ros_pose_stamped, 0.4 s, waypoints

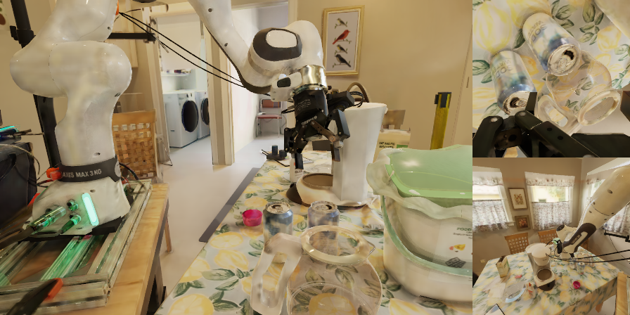R 500 -110 205, -7 -50 -86, 58 -72 37, 86. Camera 260 -633 383, 12 96 -27, 99 -14 -4
pose: {position: {x: 0.5001, y: -0.1099, z: 0.2048}, orientation: {x: 0.921, y: 0.287, z: -0.114, w: 0.238}}
gripper: {position: 0.0856}

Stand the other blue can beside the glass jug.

pose: {position: {x: 0.4998, y: -0.1096, z: 0.2076}, orientation: {x: 0.918, y: 0.295, z: -0.110, w: 0.239}}
gripper: {position: 0.0853}
